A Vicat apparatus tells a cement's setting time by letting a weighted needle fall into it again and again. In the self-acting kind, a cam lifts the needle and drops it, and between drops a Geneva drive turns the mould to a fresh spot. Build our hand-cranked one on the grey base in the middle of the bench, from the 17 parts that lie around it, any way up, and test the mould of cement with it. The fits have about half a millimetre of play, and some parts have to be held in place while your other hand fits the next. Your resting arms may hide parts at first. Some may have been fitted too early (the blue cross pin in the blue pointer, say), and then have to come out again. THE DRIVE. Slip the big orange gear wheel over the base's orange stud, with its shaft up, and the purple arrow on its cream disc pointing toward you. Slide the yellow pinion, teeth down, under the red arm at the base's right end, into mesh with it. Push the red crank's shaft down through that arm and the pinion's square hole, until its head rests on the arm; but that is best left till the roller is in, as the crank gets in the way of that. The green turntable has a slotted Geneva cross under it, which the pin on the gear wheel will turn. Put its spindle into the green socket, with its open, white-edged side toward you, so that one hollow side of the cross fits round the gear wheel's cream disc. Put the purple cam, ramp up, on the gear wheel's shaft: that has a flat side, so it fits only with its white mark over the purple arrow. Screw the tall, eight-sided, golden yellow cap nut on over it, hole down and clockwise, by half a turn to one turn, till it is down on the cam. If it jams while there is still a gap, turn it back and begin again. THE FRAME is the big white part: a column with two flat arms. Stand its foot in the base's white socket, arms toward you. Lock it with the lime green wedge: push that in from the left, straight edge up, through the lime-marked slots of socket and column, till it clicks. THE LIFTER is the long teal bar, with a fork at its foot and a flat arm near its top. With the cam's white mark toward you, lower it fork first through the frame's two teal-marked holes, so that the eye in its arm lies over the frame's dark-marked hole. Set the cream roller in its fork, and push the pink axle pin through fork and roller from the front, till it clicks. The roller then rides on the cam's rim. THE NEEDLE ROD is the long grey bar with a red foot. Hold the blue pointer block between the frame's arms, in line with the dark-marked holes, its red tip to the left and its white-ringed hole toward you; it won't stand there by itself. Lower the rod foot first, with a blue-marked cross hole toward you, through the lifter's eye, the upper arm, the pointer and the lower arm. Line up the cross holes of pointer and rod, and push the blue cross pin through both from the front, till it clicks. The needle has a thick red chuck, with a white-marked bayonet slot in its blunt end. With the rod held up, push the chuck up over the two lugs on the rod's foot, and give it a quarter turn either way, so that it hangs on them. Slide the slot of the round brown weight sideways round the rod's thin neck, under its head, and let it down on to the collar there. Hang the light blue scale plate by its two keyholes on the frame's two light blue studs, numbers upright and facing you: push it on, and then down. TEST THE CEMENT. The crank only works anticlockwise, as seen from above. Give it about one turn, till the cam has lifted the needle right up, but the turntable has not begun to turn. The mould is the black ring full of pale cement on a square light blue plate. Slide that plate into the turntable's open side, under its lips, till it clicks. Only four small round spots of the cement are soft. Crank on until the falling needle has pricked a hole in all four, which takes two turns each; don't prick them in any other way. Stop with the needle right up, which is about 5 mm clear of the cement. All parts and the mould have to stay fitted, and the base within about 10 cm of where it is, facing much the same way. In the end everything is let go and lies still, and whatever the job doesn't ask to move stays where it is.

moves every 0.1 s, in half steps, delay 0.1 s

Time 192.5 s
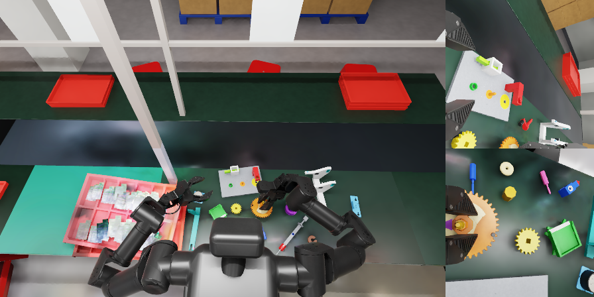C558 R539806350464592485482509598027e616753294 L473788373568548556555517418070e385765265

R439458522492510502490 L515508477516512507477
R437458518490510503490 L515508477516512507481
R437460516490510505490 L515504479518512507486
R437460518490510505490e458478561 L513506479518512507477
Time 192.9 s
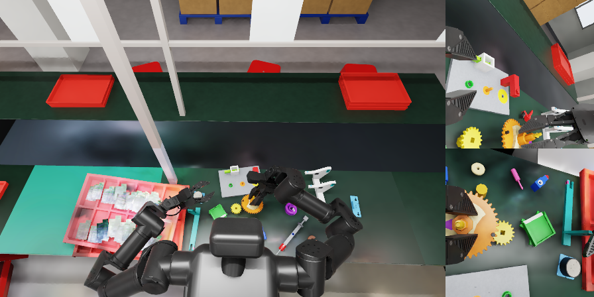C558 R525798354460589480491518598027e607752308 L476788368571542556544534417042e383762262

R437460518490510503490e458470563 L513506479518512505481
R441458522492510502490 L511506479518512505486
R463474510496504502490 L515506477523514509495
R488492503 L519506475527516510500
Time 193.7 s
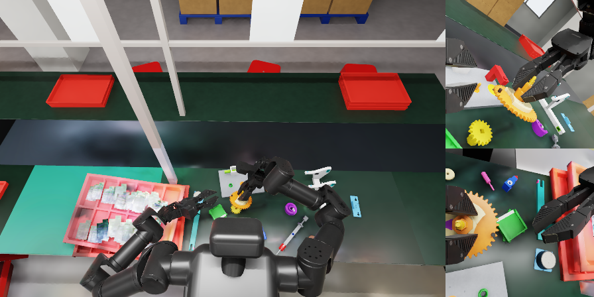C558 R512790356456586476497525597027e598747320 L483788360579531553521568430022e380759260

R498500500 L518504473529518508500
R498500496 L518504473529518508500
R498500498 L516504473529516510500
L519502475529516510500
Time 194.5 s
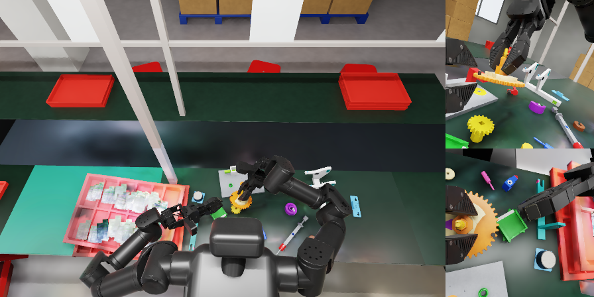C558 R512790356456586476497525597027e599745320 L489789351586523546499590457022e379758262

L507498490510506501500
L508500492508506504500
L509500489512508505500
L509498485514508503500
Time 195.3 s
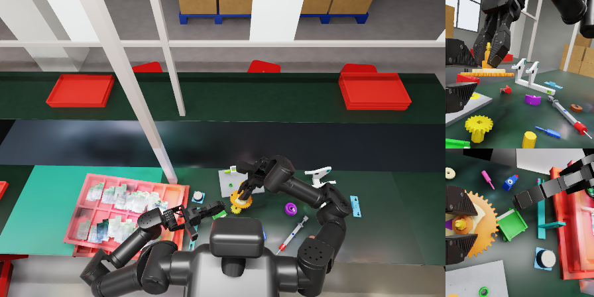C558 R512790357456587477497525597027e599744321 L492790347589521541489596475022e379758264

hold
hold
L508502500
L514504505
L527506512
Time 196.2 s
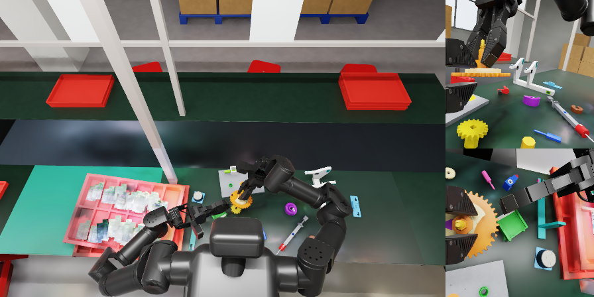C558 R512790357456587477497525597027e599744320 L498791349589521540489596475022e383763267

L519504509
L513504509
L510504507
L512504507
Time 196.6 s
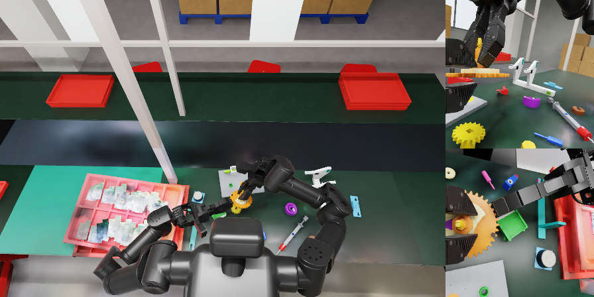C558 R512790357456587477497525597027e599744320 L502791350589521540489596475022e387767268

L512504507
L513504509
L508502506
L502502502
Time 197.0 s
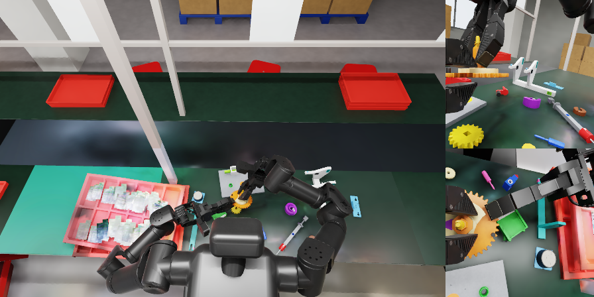C558 R512790357456587477497525597027e599744320 L504792352589521540489596475022e389769270

L500502502500500500478
L500500502500500500478
L500500500500500498487
L500500500500500498495
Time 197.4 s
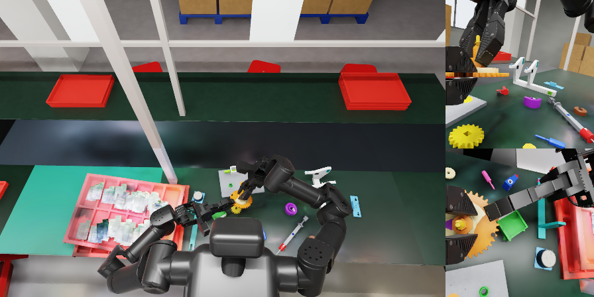C558 R512790357456587477497525597027e599744320 L504792352589521540489596475007e389769270

L500500500500500500494
L500500500500500500494
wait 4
R500500500500500500514
R500500500500500500514
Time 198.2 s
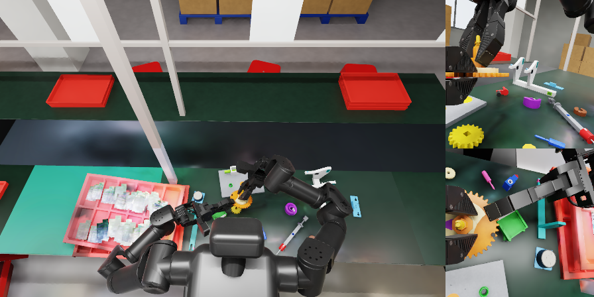C558 R512790357456587477497525597027e599744320 L504792352589520540489596475007e389769270

R500500500500500500512
R500500500500500500506
hold
hold
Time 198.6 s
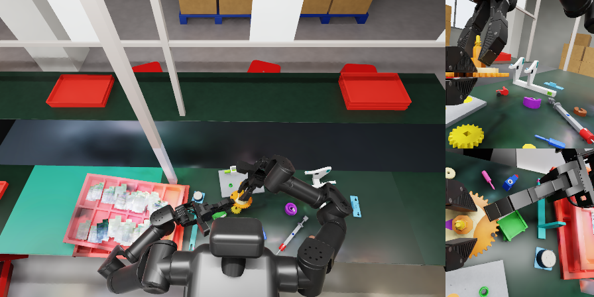C558 R512790357456587477497525597039e599744321 L504792352589520540489596475007e389769270

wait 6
R504494502
R508486504
R517468509
R523454513
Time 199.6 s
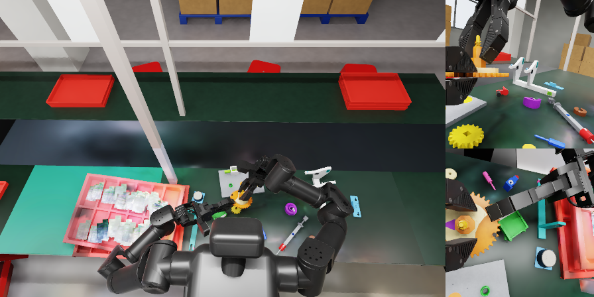C558 R514788357456587476497525597040e600743321 L504792352589520540489596475007e389769270

R523440515504506500500 L488496505
R521434513506510498500 L478492507502502500494
R510454505504506498500e511462509 L481494509
R498462496508514496500e497472514 L490490509506512496494
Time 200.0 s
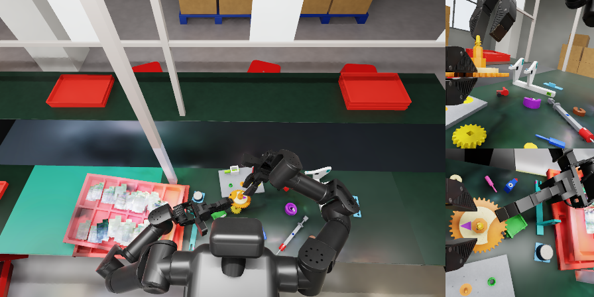C558 R518778359456587479501524597040e602737322 L503792352590520540489596475007e388768270

R496460492512522491500 L496482508510522491494
R487464489510512495500 L495490514510514495494
R500462492512522491500e517388511 L501488510512518493494
R503458488515532487500e511388509 L508484504514528491494
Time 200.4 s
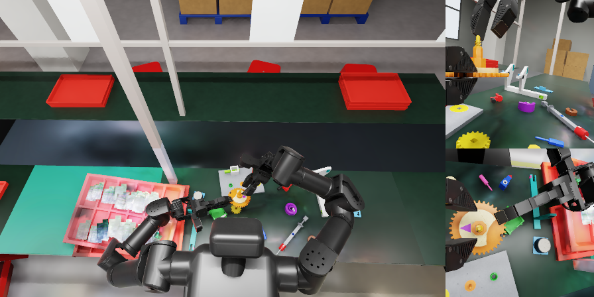C558 R516773358457590488512519598040e603727324 L502789353595513529491598483007e388768278

R505460482517536487500e512394501 L505482514514528491494
R507460478517536487500e518394493 L505484512512522493494
R509460479515538487500e519394485 L505488510510518493494
R515466481515538487500e521398479 L506488508510520493494
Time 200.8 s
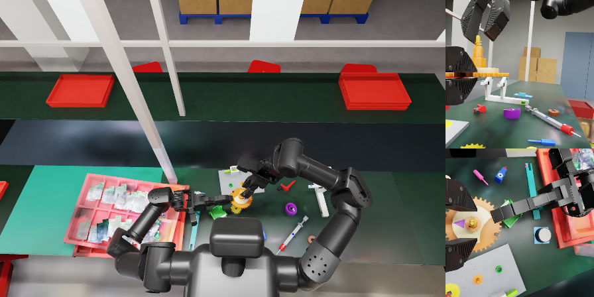C558 R515771356460592498522512597040e605716325 L503786353599506513495600492007e392769289

R519474487513536487500e519412477 L507488510510520493494
R519486489511530487500e513434479 L505484510510518493494
R512496493508516492500 L502490508506512496494
R506500496 L500494508
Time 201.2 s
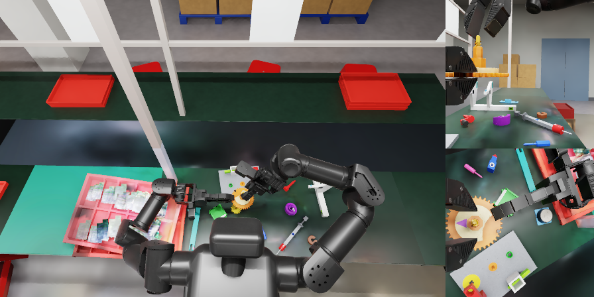C558 R517766353469594515545501589040e608700322 L504784353600501497499600499007e399769300

L500498504
hold
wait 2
R498508498
R496514500
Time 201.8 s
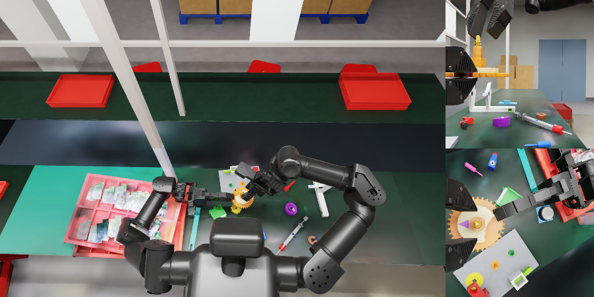C558 R517766352470594516546500589040e608699321 L504783354600500496500600500007e400769302

R492530502
R488538503
R490532499
R490524499
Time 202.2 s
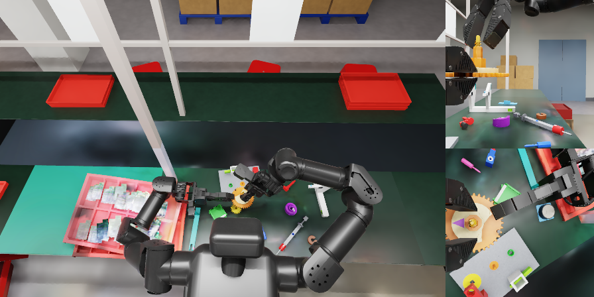C558 R516771353470594517546499589040e607702322 L504783354600500496500600500007e400769302

R490522501
R492522498
R494518498
R494516498
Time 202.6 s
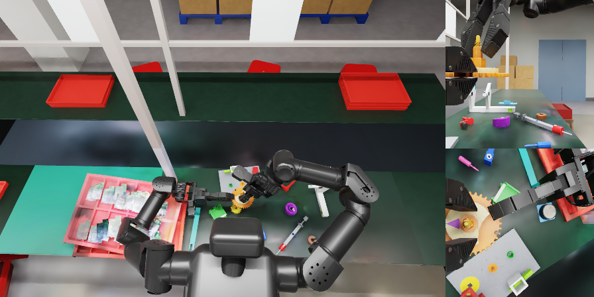C558 R515775354470594516546499589040e606704324 L504783354600500496500600500007e400769302

R492514498
R492516498
R494516500
R496510500
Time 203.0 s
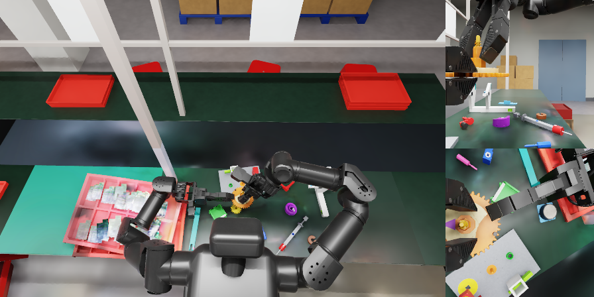C558 R514778354470594516546499589040e606705324 L504783354600500496500600500007e400769302

R498504498
R498502500498500500460
R498502500498500500460
R498502498500500500470
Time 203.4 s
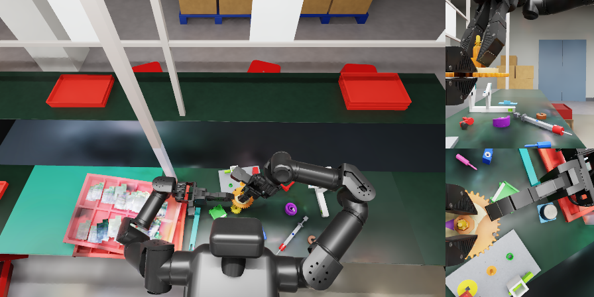C558 R514779354470594516546500589029e605706325 L504783354600500496500600500007e400769302

R500500498500500500473
R500500498500500500473
R500500498498500500473
hold
hold
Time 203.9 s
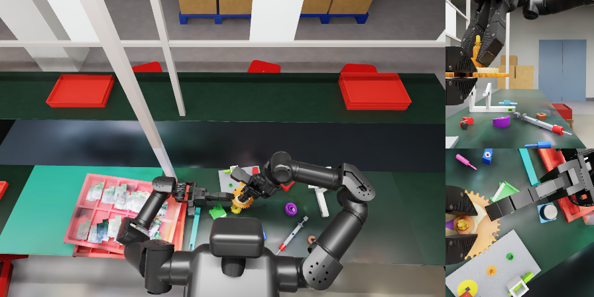C558 R514779354470594516546500589027e605706325 L504783354600500496500600500007e400769302

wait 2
L500500500502500500514
L500500500502500500514
L500500500500500500512
L500502498500500500505
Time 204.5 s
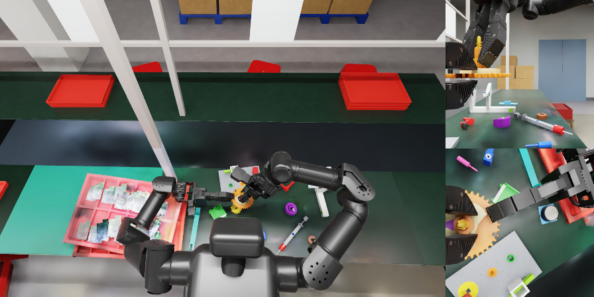C558 R514779354470594515546501589027e605706325 L504783354600500496500600501015e400769302

hold
hold
hold
hold
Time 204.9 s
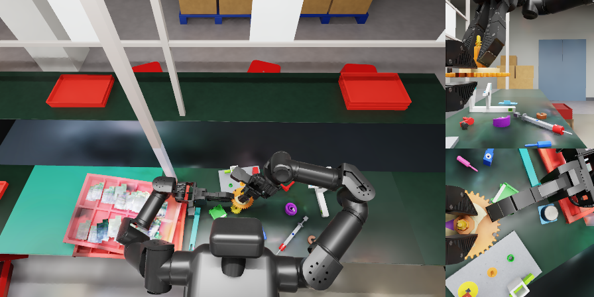C558 R514779354470594515546501589027e605706325 L504783354600500496500600501019e400769302

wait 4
L490500501
L482500501
L456502503
L438502504
R500506508500504500490 L437504512490492501500
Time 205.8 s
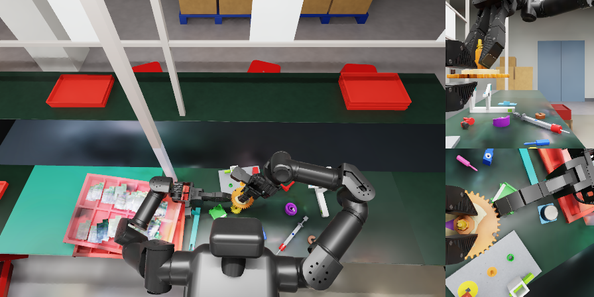C558 R514779354470594515546501589027e605706325 L500783353600499496501600501019e398768302

R501512514500508500490 L445504513480488501500e457468485
R504530526500520500490 L463512512472484502500e459470482
R506542536500530500490 L479512513468482502500
R508550538496534500490 L488516507466484502500
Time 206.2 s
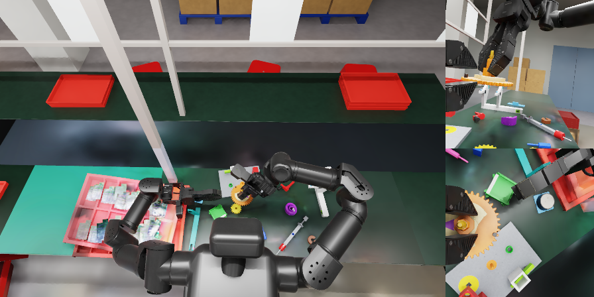C558 R514782359471594520556499583027e605708325 L489782358600498507502599486019e390762298

R508552540496534500490 L486514507466484500500
R509554544498536498490 L488514507466482500500
R508554542496536498490 L488516507466482502500
R506554542496534500490 L488512505468484500500
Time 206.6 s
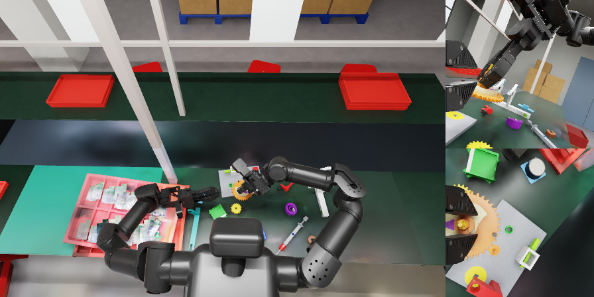C558 R515791370478594527575499566027e603713327 L486783361598501521507593463019e384759292

R509554544498536500490 L488512505468484500500
R508554542498536500490 L488512505466482500500
R506554540498536500490 L488510505466482500500
R506554542498536500490 L490510503466484500500
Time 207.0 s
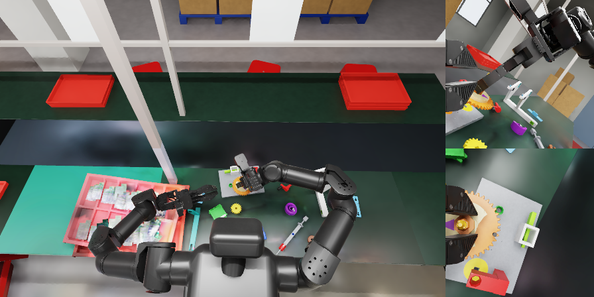C558 R517801380485594532590500543027e599719329 L483784364594506534515581443019e379754287

R506554542496534500490 L490510505466484500500
R508554542496536500490 L488510505468484500500
R506550540498534498490 L490510505470486500500
R503536520498520498490 L494508500480492501500
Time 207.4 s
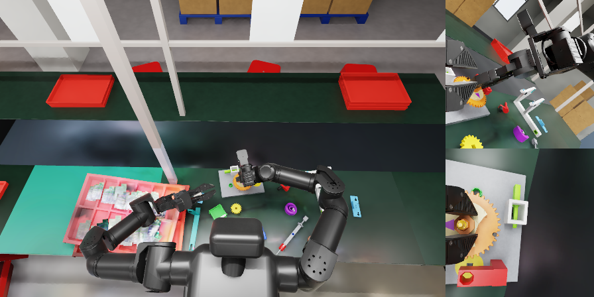C558 R518810391494594534598500518027e594725331 L480785367589514543525565428019e374747283

R498516504 L494506500480490501500
R502506498 L488506507470484500500
R500504496 L488506507468482500500
R500504496 L490506507468482500500
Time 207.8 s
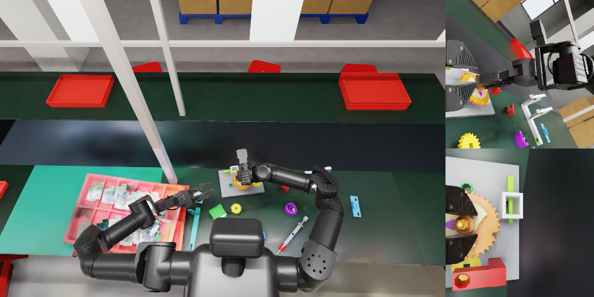C558 R519813393496594534599499512027e591727332 L478786369584523549533551420019e372740282

R500504496 L490504509468484500500
R500504496 L489502511468484500500
R500502496 L487500513470482500500
L489498513470482500500
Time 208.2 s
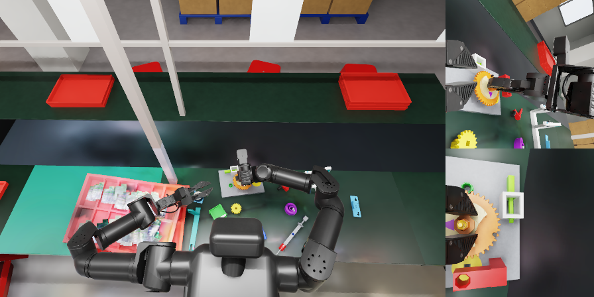C558 R519813392496594534599499512027e591727332 L475788371577535553545529416019e370734282

L494498506484490499500
L494496506488492499500
L490502509478488499500
L491498511482490501500
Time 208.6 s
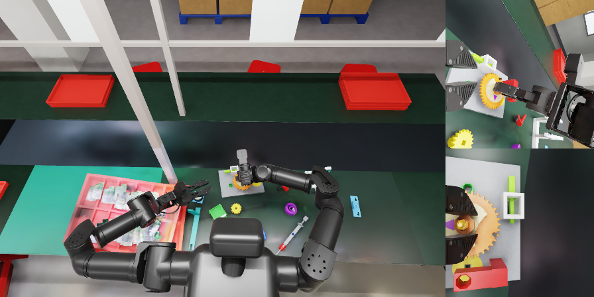C558 R518814392496594534599500512027e591727332 L473789373572544554553515417019e369731283

L493496510482490499500
L491500511478486499500
L493496510482488501500
L498494506492494500500
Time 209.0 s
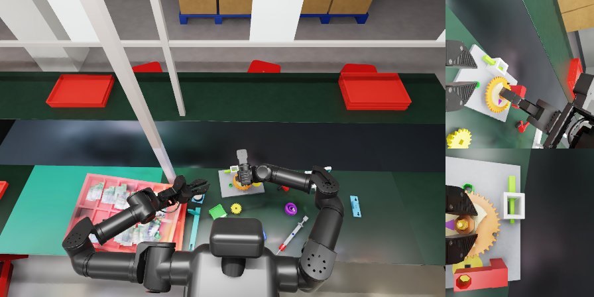C558 R518814392496594534599500512027e591727332 L471789375567552553561502420019e369730283

L500494504
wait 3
R502502500
R502504498
R500510498
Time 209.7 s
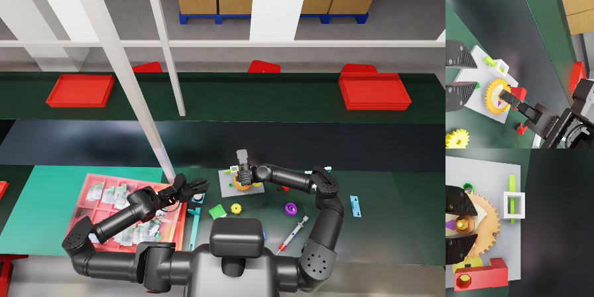C558 R519814392496594534599499512027e591727332 L471789375566553553562501421019e369730284

R498514500
R498510500
R498508502
R498512502
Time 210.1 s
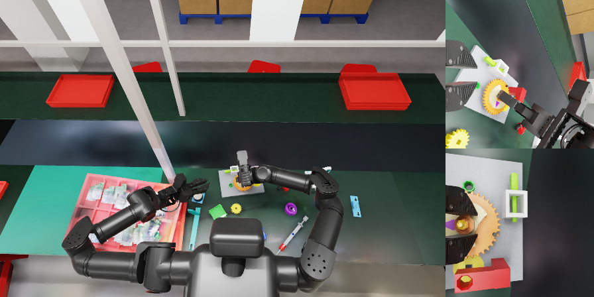C558 R519816392496594534599499512027e591728332 L471788375566553553562500421019e369730284

R498510500
R498504500
hold
hold
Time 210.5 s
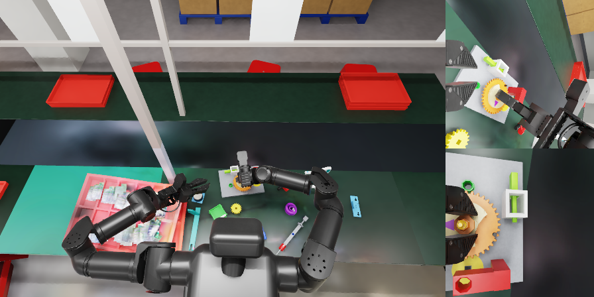C558 R519817392496594534599500512027e591729332 L471788375566553553562500421019e369730284

hold
R498510500
R498516500
R500518500
R500516500
R500514500
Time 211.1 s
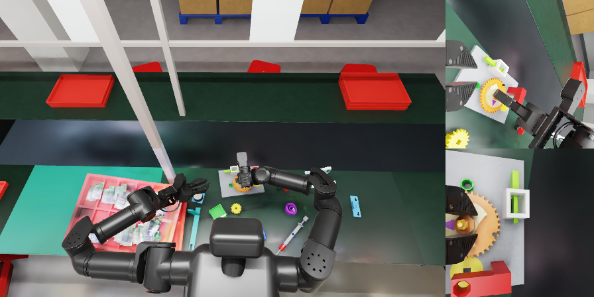C558 R519820392496594534599500512027e590730332 L471788375566553553562500421019e369730284

R500514500
R500512500
R500506500
hold
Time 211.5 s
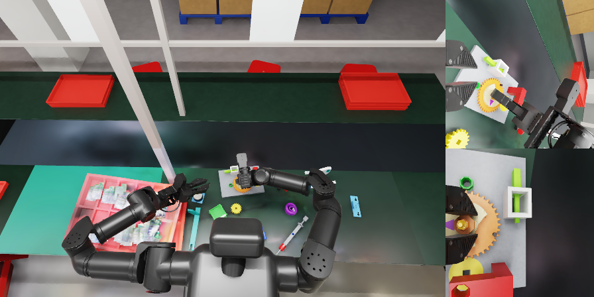C558 R519822392496594534599500512027e589731332 L471788375566553553562500421019e369730284

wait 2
R500502500500500500514
R500502500500500500510
R500500500500500500508
hold
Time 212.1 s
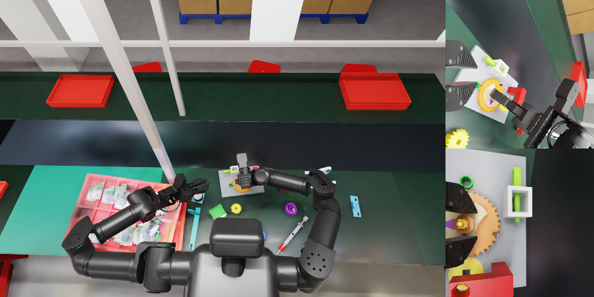C558 R519822392496594534599499512034e589731332 L471788375566553553562500421019e369730284

hold
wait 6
R500492496
R502484494
R505464490
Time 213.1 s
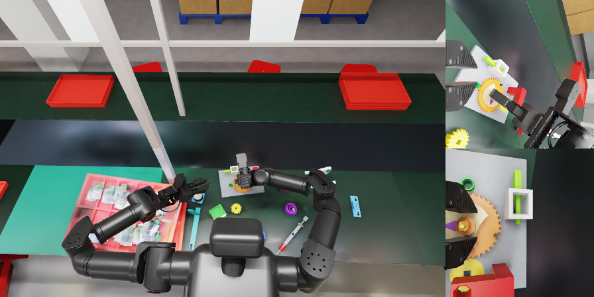C558 R518822391496594534599500513035e589731332 L471788375566553553562500421019e369730284

R507448484
R496442472504498502500
R492444462506496504500
R479472449510490505513
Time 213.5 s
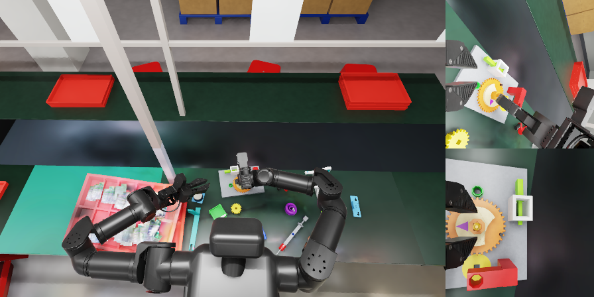C558 R518811386495594535599500513035e594728330 L471788375566553553562500421019e369730284

R469498444516486505513
R466516434514484505510
R468518432514486505517
R468516432514486505514
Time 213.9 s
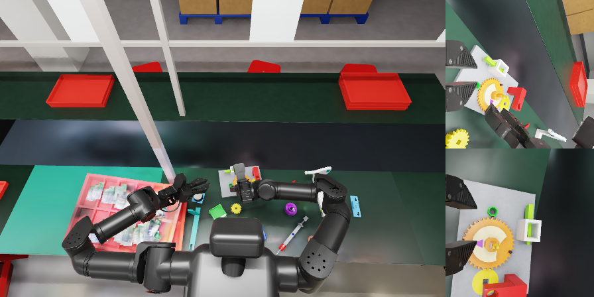C558 R512809378488589544598502522047e598730327 L471788375566553553562500421019e369730284

R466518430512484505510
R468518434514486505516e505544478
R468518432514486505514e501548478
R468522430512486505510
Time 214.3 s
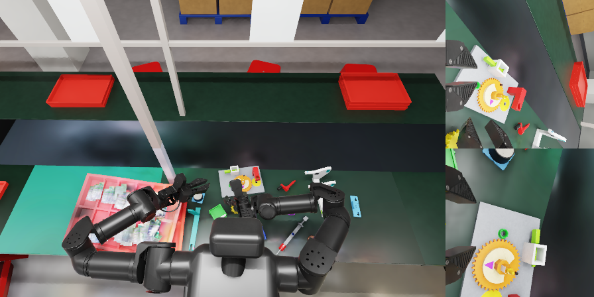C558 R504810366479582554595502532063e599738324 L471788375566553553562500421019e369730284

R468520432512486505517
R466518430512486505514
R468518436512486503510
R481516455506490502500
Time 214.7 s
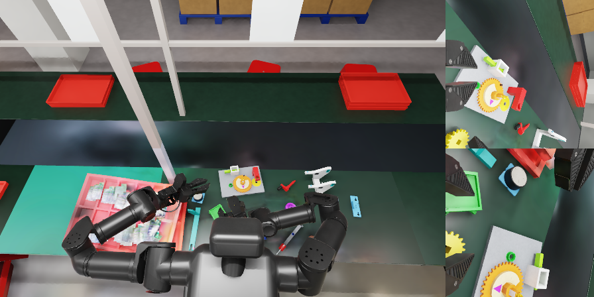C558 R497812354470574561591502542082e598746320 L471788375566553553562500421019e369730284

R486512465504494502500
R484508469508494504500
R484510465506492502500
R488510471504494500500
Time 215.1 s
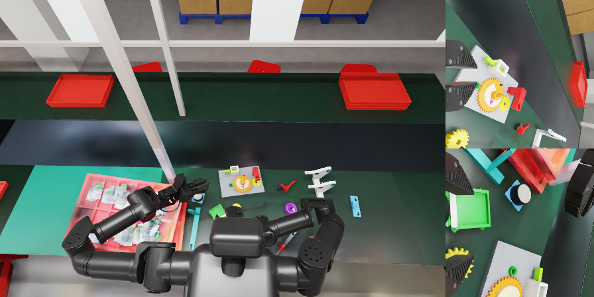C558 R493814347464568564588502548085e597750318 L471788375566553553562500421019e369730284

R491506479504496502500e497522484
R493508482502496502500e501520484
R495508484502498500500
R495506488504498500500
